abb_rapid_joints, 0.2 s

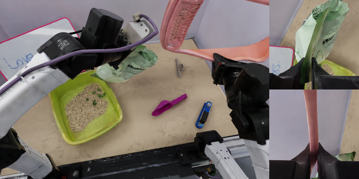R joints 0 24 49 -32 22 89, 221 -337 364, 91 -39 -13, -15 -1 -99, 8. L joints -57 93 109 -49 -19 21, 293 -19 365, 70 -49 -53, -72 -52 -46, 10. Camera -124 1 749, 56 -9 -82, -16 -99 0
T_ROB_R: MoveAbsJ [-0.3,23.9,48.7,-32.4,22.2,89.1], vmax, fine, tool0;
T_ROB_R: g_MoveTo 8.5;
T_ROB_L: MoveAbsJ [-57.4,93.1,108.9,-49.0,-19.0,20.7], vmax, fine, tool0;
T_ROB_L: g_MoveTo 10.3;

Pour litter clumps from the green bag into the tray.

T_ROB_R: g_MoveTo 0.0;
T_ROB_L: MoveAbsJ [-57.2,92.3,109.7,-43.7,-19.9,18.4], vmax, fine, tool0;
T_ROB_L: g_MoveTo 0.0;
